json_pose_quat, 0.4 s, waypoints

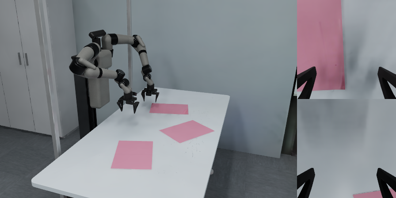R 294 -171 118, -3 2 -100, 100 2 -3, 89. L 318 197 66, -3 -2 -100, -98 -20 3, 89. Camera 996 -1719 819, -32 88 -34, 94 34 0
{"right": {"position": [0.294, -0.171, 0.118], "rotation": [0.020, -0.700, -0.714, 0.003], "gripper": 0.089}, "left": {"position": [0.318, 0.197, 0.066], "rotation": [0.017, 0.775, -0.632, -0.007], "gripper": 0.089}}

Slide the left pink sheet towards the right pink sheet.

{"left": {"position": [0.330, 0.205, 0.067], "rotation": [-0.002, 0.786, -0.619, 0.001]}}
